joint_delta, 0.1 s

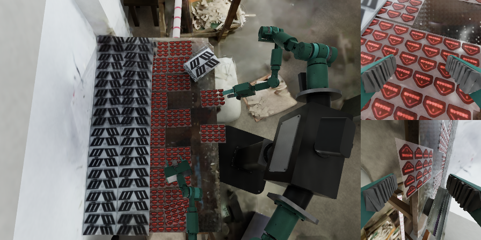R joints -81 46 -2 -118 -53 74 11, 288 -307 51, 78 34 -53, 49 21 85, 80. L joints 49 56 -15 -89 -31 40 -31, 471 209 31, 40 -46 -79, -77 -64 -1, 80. Camera 408 244 1471, 8 -20 -98, -94 -34 0

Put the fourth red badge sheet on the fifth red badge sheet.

R503512495529491495516501
